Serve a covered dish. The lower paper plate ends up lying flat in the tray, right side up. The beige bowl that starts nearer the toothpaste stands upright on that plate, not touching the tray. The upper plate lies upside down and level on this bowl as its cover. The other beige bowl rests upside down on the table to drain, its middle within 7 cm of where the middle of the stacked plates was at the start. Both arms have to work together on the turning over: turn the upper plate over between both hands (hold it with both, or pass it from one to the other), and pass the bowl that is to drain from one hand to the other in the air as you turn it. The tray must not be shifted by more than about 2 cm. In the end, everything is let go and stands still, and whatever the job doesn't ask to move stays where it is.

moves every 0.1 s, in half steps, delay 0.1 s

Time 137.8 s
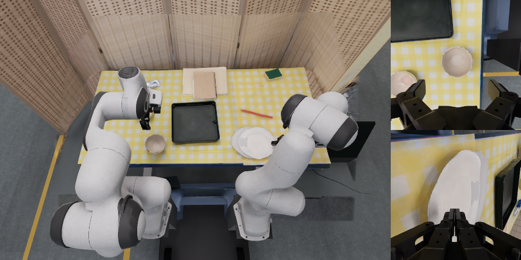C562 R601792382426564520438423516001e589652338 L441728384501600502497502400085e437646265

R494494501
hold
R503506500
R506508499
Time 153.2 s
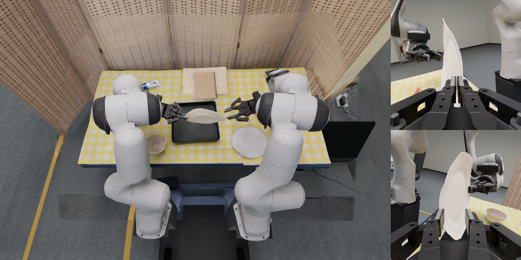C562 R537749404404508473472481594030e573655349 L483750402595505471470516406003e441654351

R571534486521494494500 L424498494493500502497
R560542477526492493500 L414498494486502501497
R553546474529492493500 L413498493482502503497
R557552472533492488500 L406498498472500505497
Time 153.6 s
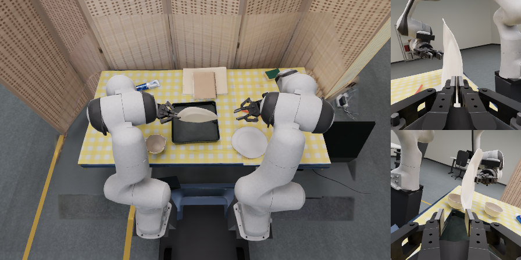C562 R548752404405515474471472591030e576655348 L472749403596504474473514405003e437654352

R562556469537494487500 L403498498464498506497
R556550466534496487500 L416498498464500506497
R557548462536496488500 L413498498461498507497
R558546458537496487500 L410498499458498507497
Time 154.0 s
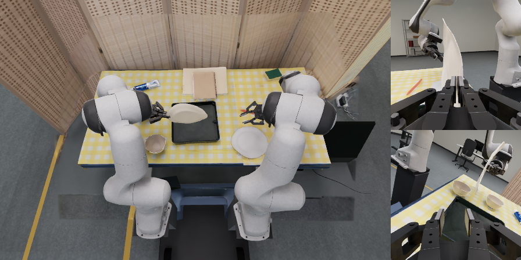C562 R557758401406525476467459585030e578655347 L459747403597502478478500403003e432656353

R552538460534496487500 L420498499462500505497
R553536458537496487500 L416498498461500507497
R554536457540496486500 L410498499458500507497
R547534459536498488500 L419498498461500507497
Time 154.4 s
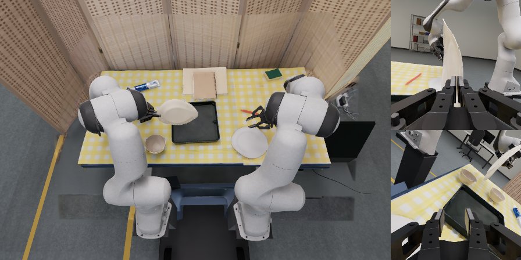C562 R565765398408535480463447576030e579654345 L447745404598500482482482403003e428658355

R551536457536498488500 L413498498461498507497
R554538454537496487500 L409498497458498507497
R548536457534496487500 L419498498461500507497
R551536457536496485500 L413498498459500505497
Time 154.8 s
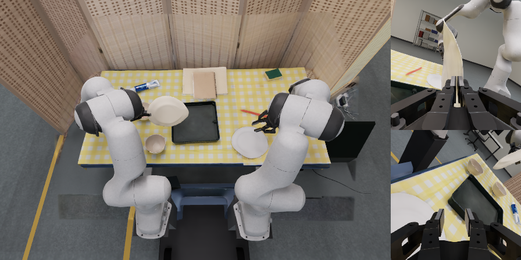C562 R573770395411543487460436566030e580652342 L435744405599500486487465407003e423660356

R553538455538496485500 L408498499458498507497
R547534459534496487500 L418500499461500507497
R550534456536496488500 L412498497459498505497
R553536455537496487500 L409498497456498506497
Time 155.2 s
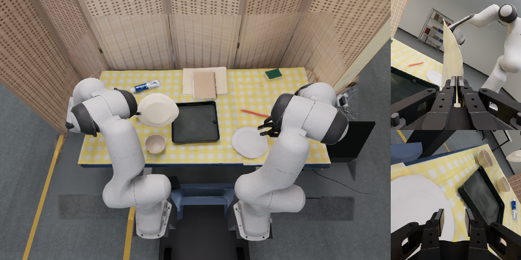C562 R582775392414551495455429554030e582651340 L423742405600500491492449415003e418662357

R546534460534496487500 L419498498461500507497
R549536460537496487500 L412498500459500505497
R550536461540496486500 L409498500458500507497
R544532466536498488500 L416498501461500507497
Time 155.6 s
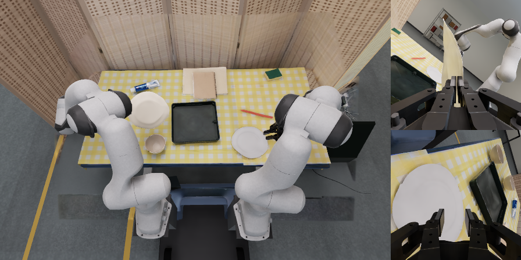C562 R590780387418557503449424540030e584651338 L411741406600500495497434425003e413665358

R544534466536500488500 L411500501459498505497
R544536469536500488500 L408498502456496506497
R537532471532498490500 L417498504461498504497
R529528475526498490500 L412498505459496505497
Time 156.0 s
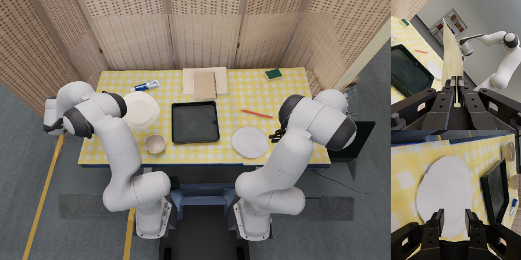C562 R598785384421560513444421526030e587651336 L398739406600502499501421438003e408669358

R523526478521498494500 L407496509459496505497
R517526483517498496500 L417498509462496505497
R509522486511500496500 L410496509459494505497
R502520488507500498500 L406496508458494504497
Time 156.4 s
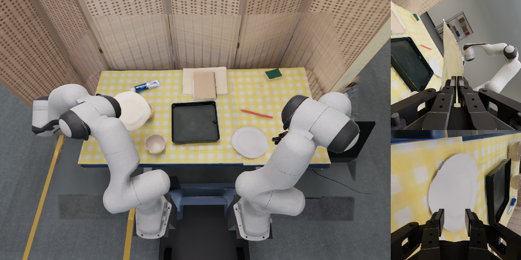C562 R602786382423561519441421518030e588650335 L386738406600505502505412453003e402673358

R499520489 L414498507462496505497
R496518489 L408498507461496504497
R496518489 L408498507459496505497
R496518489 L414498507462496505497
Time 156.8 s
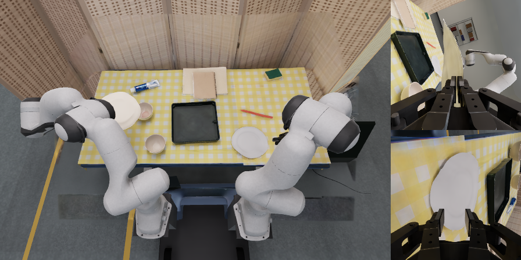C562 R603787382424561521441421517030e589651335 L374736407600507506509405470003e395678357

R498516490 L420500506465498505497
R498512493 L431502505468500504497
R500506497 L441502506471500504497
L451504503476502504497
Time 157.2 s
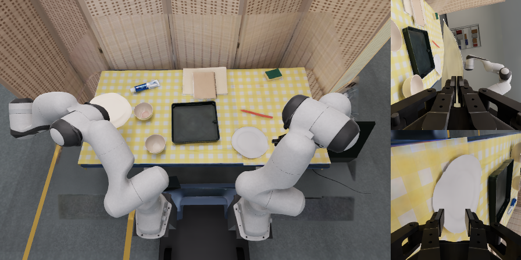C562 R602789380424561521441421516030e589651336 L363735408599510509512402486003e389683355

L461504504480502502497
R500498503 L468502504485502503497
R500498503 L472502503486502501497
R500498503 L473500504486502501497
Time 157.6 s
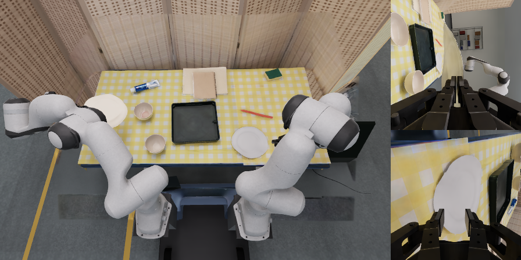C562 R602789380424561521441421516030e589651336 L358735408599512509513401494003e385687354

R500498503 L473500501487502500497
R500498503 L473500501489500501497
L476500501490500500497
L482500500492502501497
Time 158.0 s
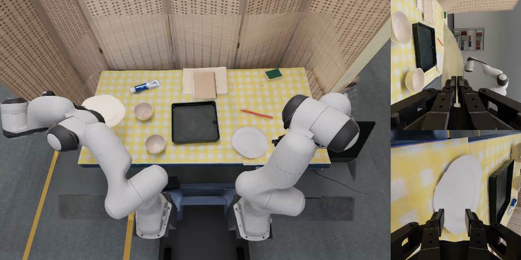C562 R602789380424561521441421516030e589651336 L355735408599514509514401499003e383689353

L489500501494502501497
L493502502
L495500503
L496500502
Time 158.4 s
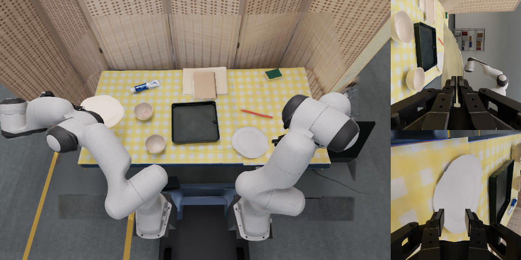C562 R602789380424561521441421516030e589651336 L354735408599514509514401500003e382690353

L494500501
L496502499
L496502499
hold
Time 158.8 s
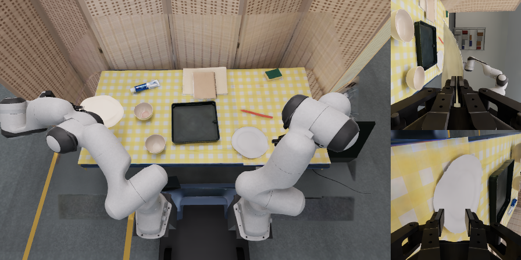C562 R602789381424561521441421516030e589651336 L354735408599514508514401501003e381691353

hold
hold
hold
hold
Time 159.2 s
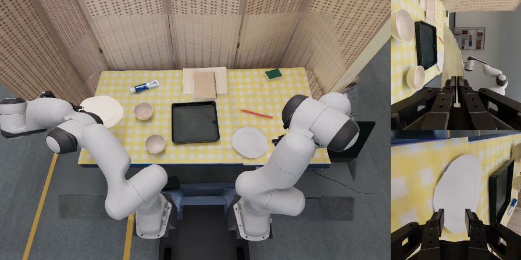C562 R602789381424561521441421516030e589652337 L353735408599514508514401502003e380692353

R497506500
R496516502
R489536504
R482558506
R474572507
R468576504
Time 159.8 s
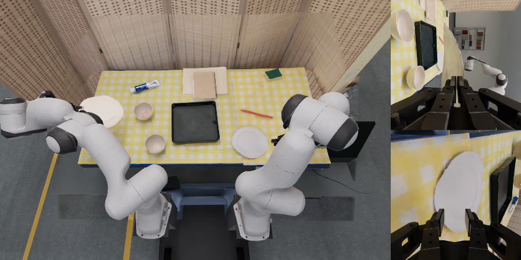C562 R602791382424562522441421517030e589653338 L353735408599514508514401501003e380692353

R475562502
R473546504
R474532507
R477522509
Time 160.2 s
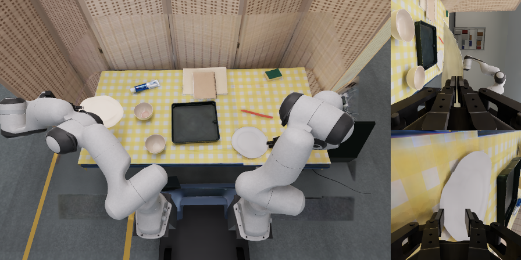C562 R597799382424561521441421517030e590656343 L353735408599514508514401501003e380692353

R476516506
R476514504
R475514502
R474514500
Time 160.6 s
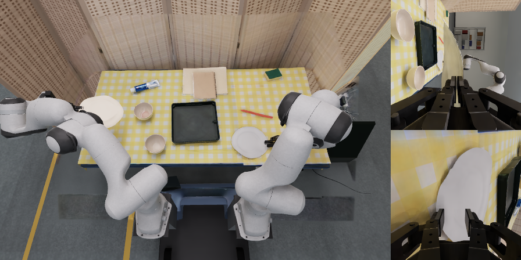C562 R595799384424561521441421517030e589657344 L353735408599514508514401501003e380692353

R474512500
R476512498
R480510496
R485508496
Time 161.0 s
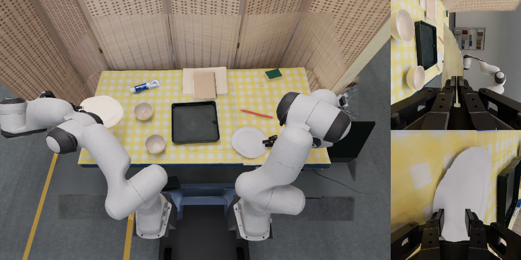C562 R592800385424561521441421517030e588657345 L353735408599514508514401501003e380692353

R488508495
R490506497
R491506495
R491506495
R491506495
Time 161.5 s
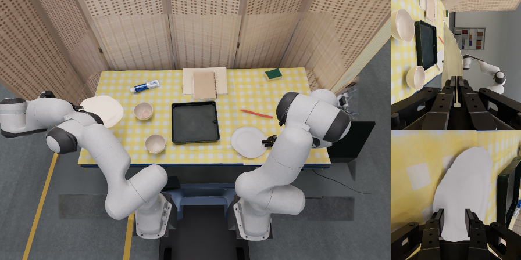C562 R592800385424562521441421517030e588657345 L354735408599514508514401501003e381692353

R494504498
R494502498
R494502498
R496502499
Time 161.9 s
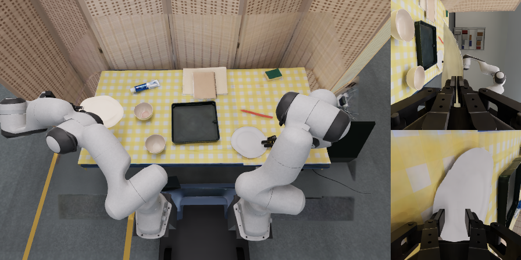C562 R591801384424562521440421516030e588657345 L354735408599514508514401502003e381692353

hold
hold
hold
hold
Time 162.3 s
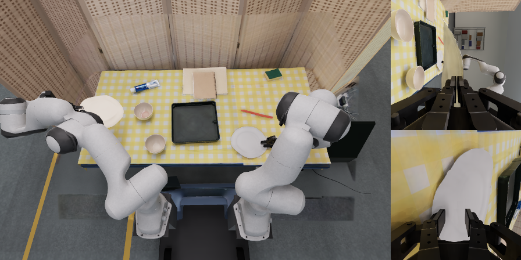C562 R590801384424561521441421516030e588657345 L354735408599514508514401501003e381692353

hold
R501500498500500500470
R501500498500500500470
R503498500500500500473
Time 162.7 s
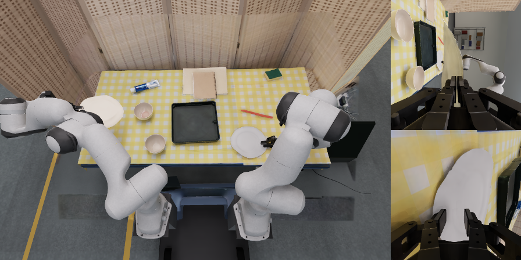C562 R590801384424561521441421516023e588657345 L354735408599514508514401501003e381691353

R504496501500500500481
R506484502500500500490
R506470502500500500494
R506432502500500500494
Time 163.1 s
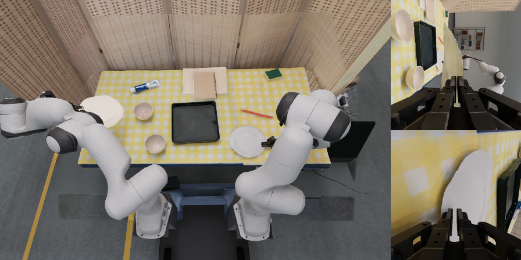C562 R590801384424561521441421516007e588656344 L354735408599514508514401501003e381691353

R507396501498500499494
R504362498
R500340497497502497495
R470356501496506499500
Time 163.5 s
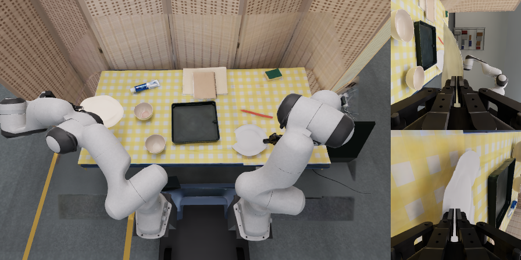C562 R591790385424561521441421515003e586651337 L354735408599514508514401501003e381691353

R437376507497510500500
R403416511496510502500
R390452510493512499497
R386476515493514499497
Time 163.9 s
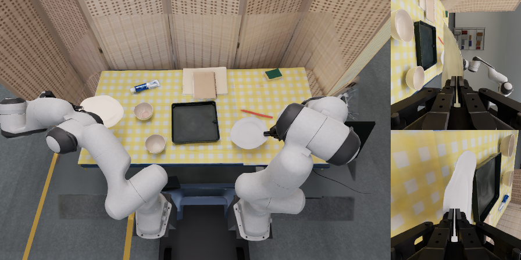C562 R586775388425562524441421516003e579642322 L354735408599514508514401501003e381691353

R388488519493516499497
R391490522494516498497
R397490524494516498497
R425486516496512499497
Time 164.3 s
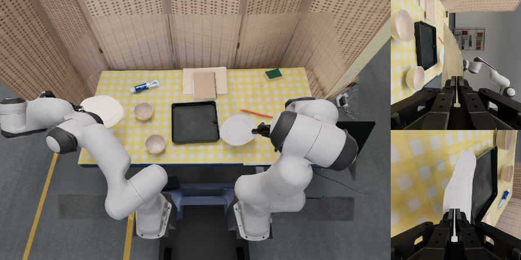C562 R570774392427563528441422521003e574640316 L354735409599514509514401501003e381691353

R426484517496512499497
R424484520497514500497
R411486525497516500497
R426486517496512499497
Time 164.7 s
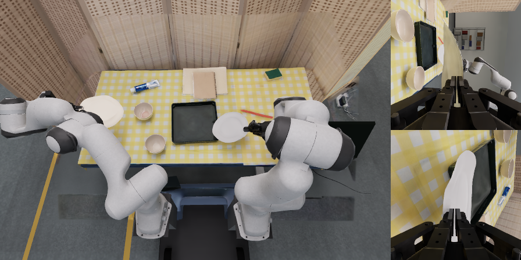C562 R559774396430563532442423525003e570639313 L354735409599514509514401501003e381691353

R422488516496510499497
R419486519496512499497
R409486526497514500497
R428486518494510501497
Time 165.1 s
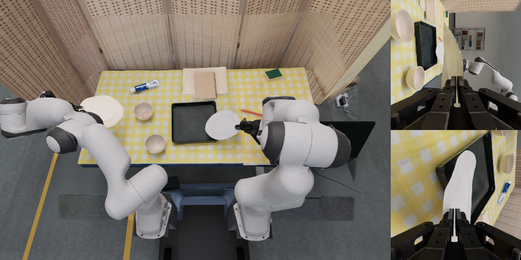C562 R549774399432564535442423528003e567638312 L354735409599514509514401501003e381691353

R423488517494510501497
R422486522496514502497
R410486530497516500497
R428486524497512500497
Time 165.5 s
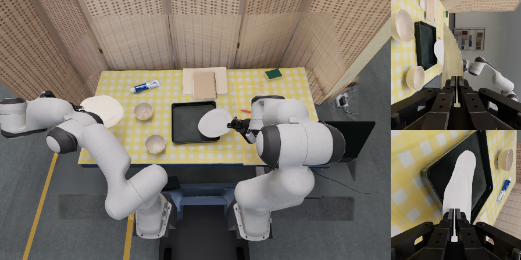C562 R538774402434565538443424532003e564638313 L354735409599514509514401501003e381691353

R425486528497510500497
R422488534497512500497
R412488541497514500497
R426494533497510500497
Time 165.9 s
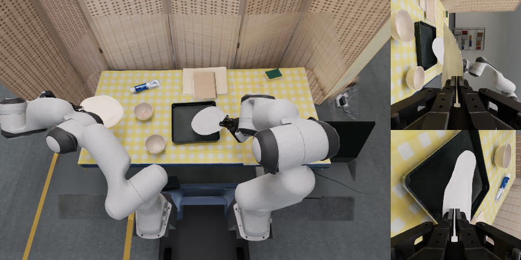C562 R527773404437565542445424535003e561638313 L354735409599514509514401501003e381691353

R421502533496510499497
R420510537496512499497
R420512540496512499497
R425532537496508499497
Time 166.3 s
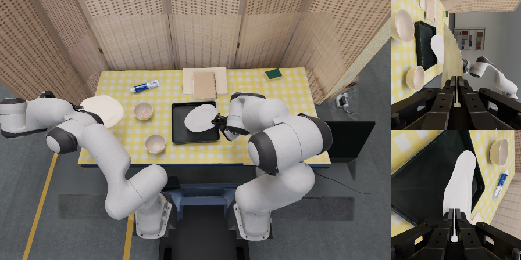C562 R517772407440566545447425539003e558639315 L354735409599514509514401502003e381691353

R441546534498506499497
R460548529
R478552526
R487550523
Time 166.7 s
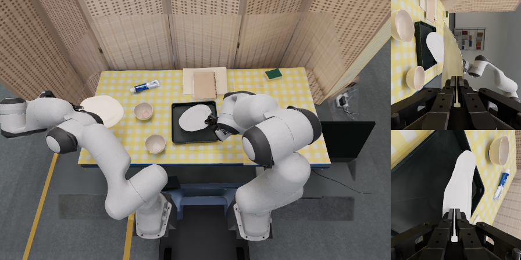C562 R509776409441566546448425541003e555641321 L354735409599514509514401502003e381691353

R488542521
R489534522
R489528522
R488520524
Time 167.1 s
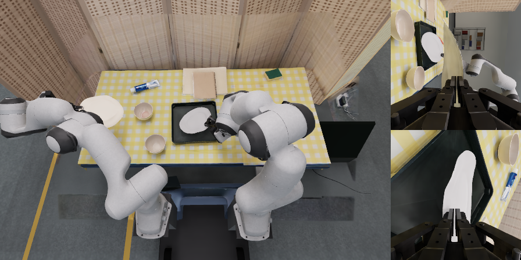C562 R509783409443568546447427542003e553643327 L354735409599514509514401502003e381691353

R488518524
R489516522
R492518522
R491518521
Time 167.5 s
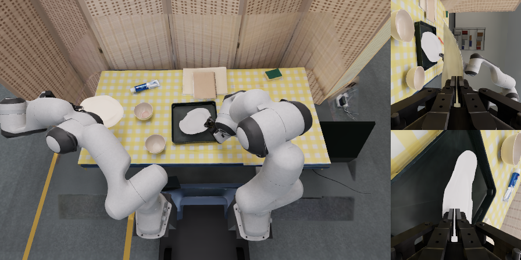C562 R508785409443568546447427542003e553644330 L354735409599514509514401502003e381691353

R491514521
R492512519
R493512518
R493510518
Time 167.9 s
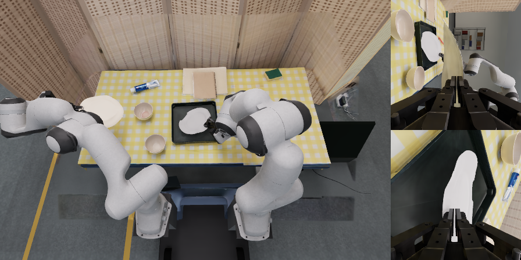C562 R508786409442567546447426542003e552645331 L354735409599514509514401502003e381691353

R493510518
R494510516
R494508511
R496506505
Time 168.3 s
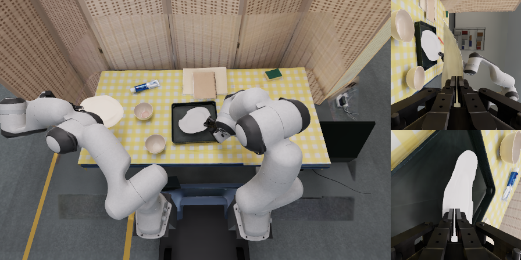C562 R508787411442566547448425541003e552645332 L354735409599514509514401502003e381691353

R497504500
hold
R499500494
R499500494
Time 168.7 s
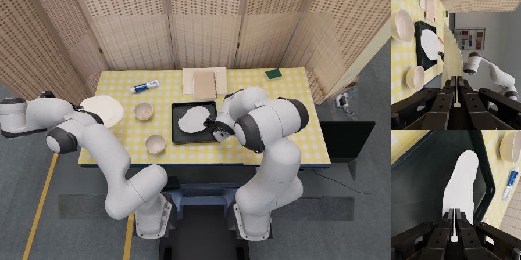C562 R507787412442566547448425541003e552646333 L354735409599514509514401501003e381691353

R501500496
R501500496
R501500496
R501500496
R501500496
R501500496
R501504496497500497531
R501510496495500496531
R502520494494500492530
R500524500492500491521
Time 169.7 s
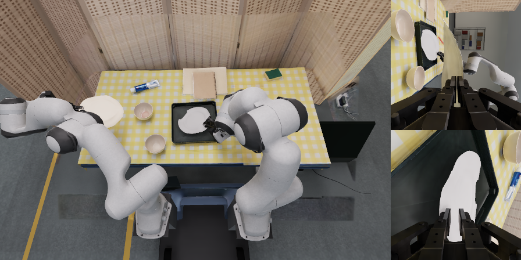C562 R508789411443568546447427542017e551646334 L354735408599514508514401501003e381691353

R502528507490502490513
R500528513489502488505
R504524511490502490500
R508518506492502494500
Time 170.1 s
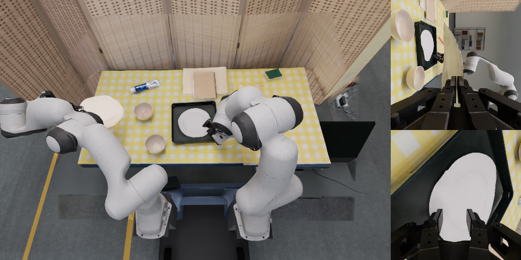C562 R509795409447574542441433546034e549648337 L354735408599514508514401501003e381691353

R514488501495502496500
R521460497
R513422500498500499500
R503388503500496500500
